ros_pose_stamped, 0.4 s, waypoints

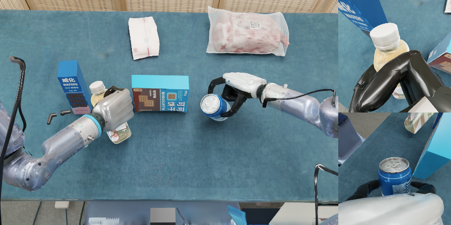R 420 -143 105, -34 62 -71, 88 48 -1, 63, tips -6 86 128, -18 137 142, -25 76 98, -38 82 79, -53 78 68. L 388 158 134, 45 42 -79, 46 -86 -19, 54, tips 3 86 126, 18 132 141, 25 80 93, 39 85 77, 54 82 65. Camera 0 2 854, 46 -1 -89, 2 -100 2
right_pose: {position: {x: 0.4196, y: -0.1434, z: 0.1048}, orientation: {x: -0.474, y: -0.794, z: -0.192, w: 0.329}}
right_gripper: {position: 0.0635}
right_thumb: {thumb_x: -0.0059, thumb_y: 0.0855, thumb_z: 0.1280}
right_index: {index_x: -0.0179, index_y: 0.1369, index_z: 0.1423}
right_middle: {middle_x: -0.0251, middle_y: 0.0755, middle_z: 0.0983}
right_ring: {ring_x: -0.0380, ring_y: 0.0821, ring_z: 0.0789}
right_little: {little_x: -0.0531, little_y: 0.0784, little_z: 0.0682}
left_pose: {position: {x: 0.3880, y: 0.1581, z: 0.1335}, orientation: {x: -0.924, y: -0.202, z: -0.280, w: 0.164}}
left_gripper: {position: 0.0540}
left_thumb: {thumb_x: 0.0029, thumb_y: 0.0863, thumb_z: 0.1261}
left_index: {index_x: 0.0183, index_y: 0.1323, index_z: 0.1414}
left_middle: {middle_x: 0.0247, middle_y: 0.0801, middle_z: 0.0927}
left_ring: {ring_x: 0.0387, ring_y: 0.0852, ring_z: 0.0768}
left_little: {little_x: 0.0536, little_y: 0.0819, little_z: 0.0651}

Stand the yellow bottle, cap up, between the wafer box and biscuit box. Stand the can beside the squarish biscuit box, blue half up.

right_pose: {position: {x: 0.4360, y: -0.1386, z: 0.1061}, orientation: {x: -0.532, y: -0.704, z: -0.267, w: 0.389}}
right_gripper: {position: 0.0174}
right_thumb: {thumb_x: -0.0060, thumb_y: 0.0855, thumb_z: 0.1281}
right_index: {index_x: -0.0179, index_y: 0.1366, index_z: 0.1424}
left_pose: {position: {x: 0.4012, y: 0.1605, z: 0.1411}, orientation: {x: -0.905, y: -0.090, z: -0.388, w: 0.150}}
left_gripper: {position: 0.0040}
left_thumb: {thumb_x: 0.0031, thumb_y: 0.0856, thumb_z: 0.1269}
left_index: {index_x: 0.0183, index_y: 0.1326, index_z: 0.1415}
